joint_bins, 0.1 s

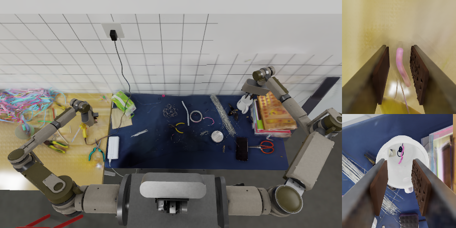R joints -9 48 -63 -94 -81 -144, 609 -506 149, 0 0 -100, -26 -97 0, 26. L joints 27 30 -81 -80 65 51, 480 567 12, 0 0 -100, -97 -26 0, 23. Camera 42 -3 1260, 37 1 -93, 1 -100 -1

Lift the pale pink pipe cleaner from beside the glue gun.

128 128 128 128 128 128 79 128 128 128 128 128 128 44
